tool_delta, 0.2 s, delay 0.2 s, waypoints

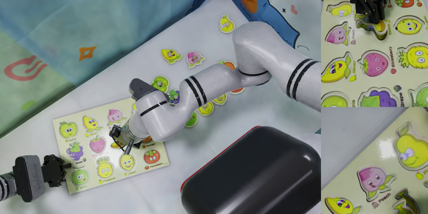R -109 823 43, -32 94 -11, 88 25 -41, 11. L -269 847 -26, 46 86 22, 21 13 -97, 0. Camera 864, 0 99 17, 100 0 0

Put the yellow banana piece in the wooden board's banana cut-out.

R508504513500500502489 L496499502500500500500
